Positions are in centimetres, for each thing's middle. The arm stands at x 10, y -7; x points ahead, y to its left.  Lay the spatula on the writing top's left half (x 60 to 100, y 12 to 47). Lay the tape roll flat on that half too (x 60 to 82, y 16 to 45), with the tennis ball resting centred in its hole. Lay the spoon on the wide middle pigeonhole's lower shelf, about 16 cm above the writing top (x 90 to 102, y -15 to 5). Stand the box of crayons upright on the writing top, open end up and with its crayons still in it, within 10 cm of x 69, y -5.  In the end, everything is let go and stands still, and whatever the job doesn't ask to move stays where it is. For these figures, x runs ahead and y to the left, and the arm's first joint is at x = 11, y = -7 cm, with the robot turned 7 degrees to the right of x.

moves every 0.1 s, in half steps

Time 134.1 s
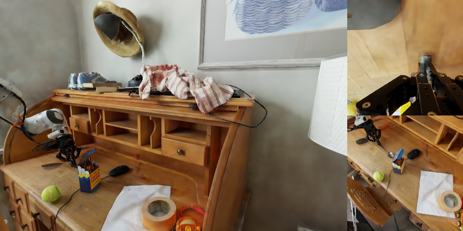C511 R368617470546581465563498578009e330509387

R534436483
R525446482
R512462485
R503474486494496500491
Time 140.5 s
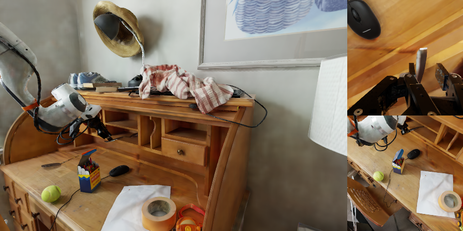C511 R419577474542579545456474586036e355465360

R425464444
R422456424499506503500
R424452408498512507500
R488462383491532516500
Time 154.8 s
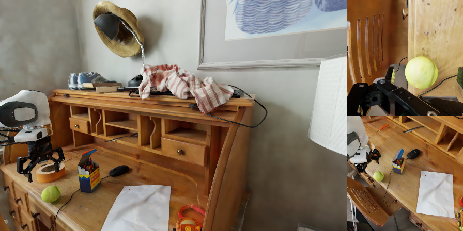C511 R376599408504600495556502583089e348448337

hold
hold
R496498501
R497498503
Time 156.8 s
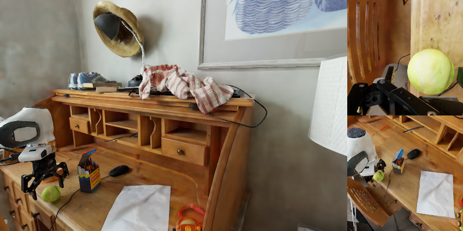C511 R383614402504600497555501583089e353454347

R505512509498500501460
R504512505498500501460
R501508502498500501460
R498504501500500500460
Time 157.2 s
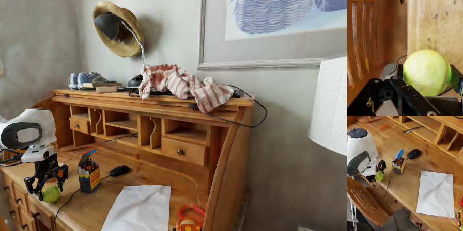C511 R383615403504600496555501583064e354455348

R496484501500500500460
R495468504500500500460
R483450523500500500460
R469432539500500500460
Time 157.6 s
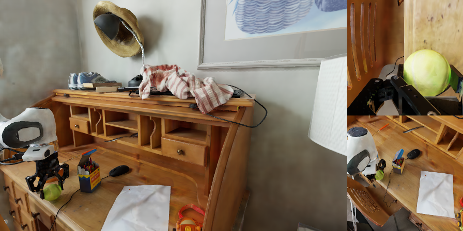C511 R383614404504600497555500584064e354455348

R470436530
R475448518
R483464500496504499490
R488476490496506499490
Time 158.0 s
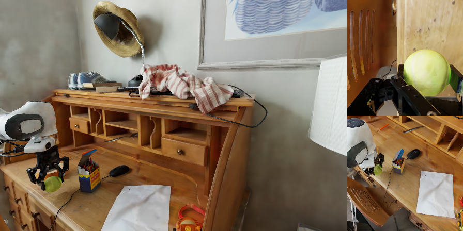C511 R381609410504600498553500585064e352453346

R491480486496506499490
R491482486496506499490
R492482490
R495484491
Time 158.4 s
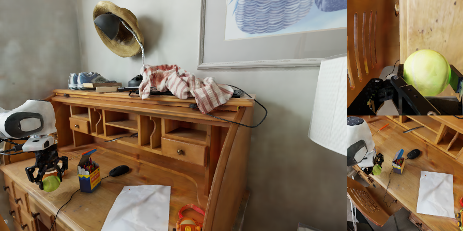C511 R380607409504600496555501584064e351452345

R499490492
R501496491
R501500491
R502504495
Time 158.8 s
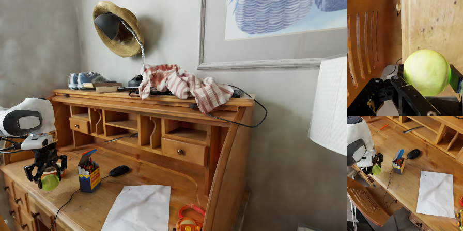C511 R379606408504600496556502583064e350452343

hold
hold
R501502504
R501502504
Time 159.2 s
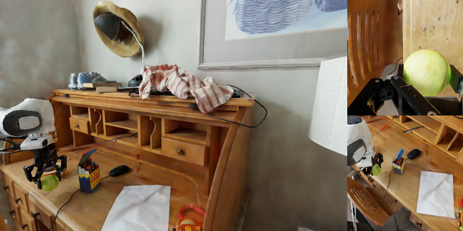C511 R380606408504600495555502583064e350452343

R501502504
R501502504
R501502504
R501502504
R501502504
R501502504
R484492527503498501490
R467484550503494501490
R440468592503490503490
R414458622504488505490
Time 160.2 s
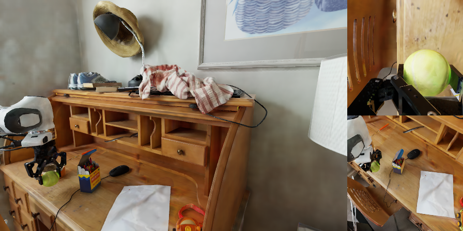C511 R375603415505600498552499585064e349452344

R398456641503484508490
R392460648501484508490
R395490646499480509490
R400522642497476510490
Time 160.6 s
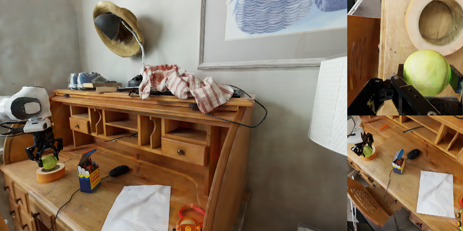C511 R360595436504600503543496590064e345453347

R426554607495482508490
R452576573493488509490
R478582540492494507490
R493578522494498506490
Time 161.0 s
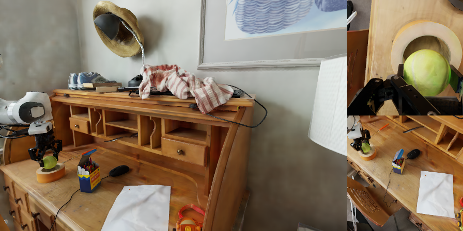C511 R353603445502600501538498593064e345460357

R495554517498498505490
R497532516
R497516514
R498508513
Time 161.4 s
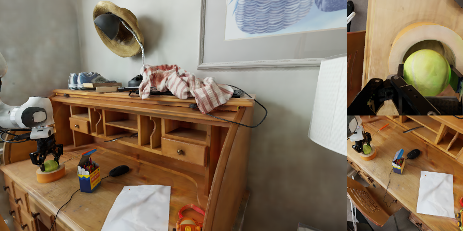C511 R353608446502600500538499593064e345463361

R498506511
R497508510
R498510505
R497508503
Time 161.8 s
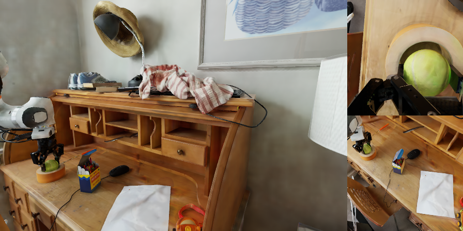C511 R352608447500600501537499593064e345463361

R498506501
hold
hold
hold
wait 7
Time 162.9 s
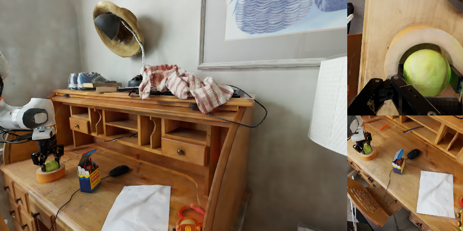C511 R352609447500600501537499593064e346464362

R500496500500500500518
R502496499500500500518
R502496499500500500518
R499496498500500500512
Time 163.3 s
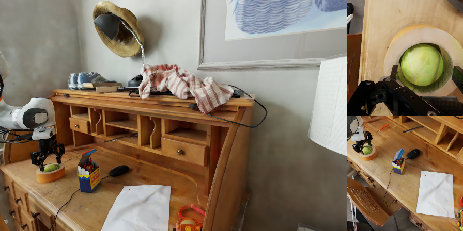C511 R352609448500600501537499593079e346464362

R499482498
R497466499
R496440499
R494418496
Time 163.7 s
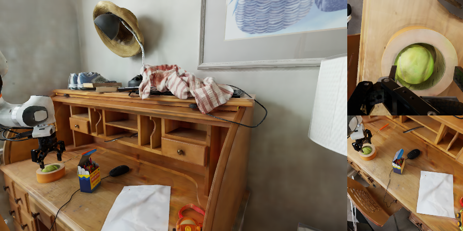C511 R352605449500600503537497593081e345462360

R494402489
R495392485494500500500
R495404481494500500500
R497420480494500500500
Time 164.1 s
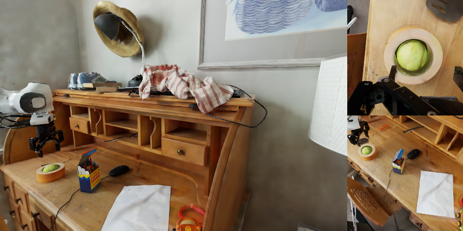C511 R351591450500600503537497593081e344457353

R497452480494500500500
R499478479494500500500
R500496481494500500500
R500504481492500501500
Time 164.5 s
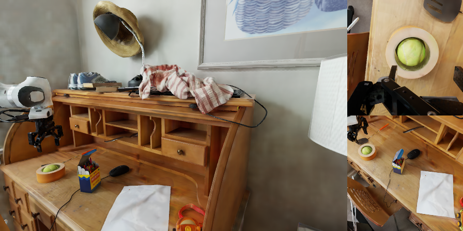C511 R351586450500600503537497593081e343455350

R500504481492500501500
R500504481494500500500
R500502487
R501500491
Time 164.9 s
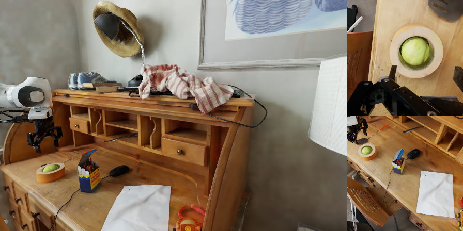C511 R351586448500600501537499593081e343455350

R500500494
hold
hold
hold
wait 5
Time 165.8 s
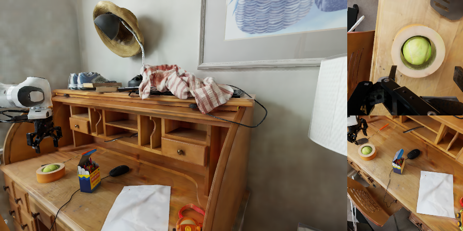C511 R351586448500600500537500593081e343454350

hold
hold
hold
hold
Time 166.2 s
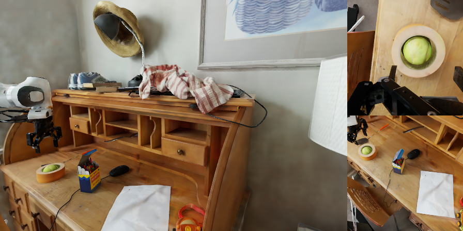C511 R351586448500600500537500593081e343454350

hold
hold
hold
hold
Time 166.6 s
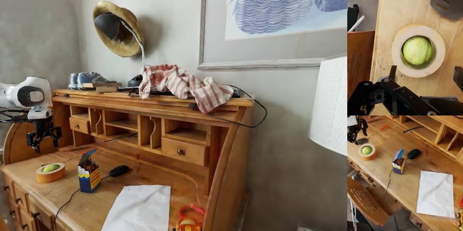C511 R351586448500600500537500593081e343454350

done
